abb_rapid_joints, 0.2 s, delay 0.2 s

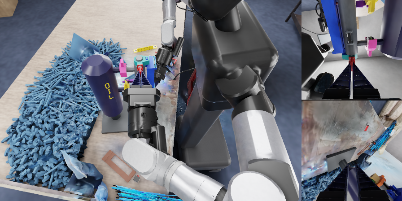R joints -53 -80 98 -140 27 26 -141, 254 -65 131, 35 67 -66, -35 74 57, 20. L joints -58 97 -68 -119 21 -54 -142, 295 69 433, 3 -100 -1, 100 3 9, 6. Camera 278 469 887, -3 -53 -85, -100 5 0
T_ROB_R: MoveAbsJ [-53.1,-79.7,97.7,-139.5,26.7,26.3,-141.4], vmax, fine, tool0;
T_ROB_R: g_MoveTo 20.5;
T_ROB_L: MoveAbsJ [-58.3,96.6,-68.2,-118.7,20.9,-53.7,-141.5], vmax, fine, tool0;
T_ROB_L: g_MoveTo 6.3;

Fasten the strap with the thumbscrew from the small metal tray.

T_ROB_R: g_MoveTo 20.9;
T_ROB_L: MoveAbsJ [-57.8,95.4,-66.5,-118.7,19.8,-52.1,-131.0], vmax, fine, tool0;
T_ROB_L: g_MoveTo 0.0;
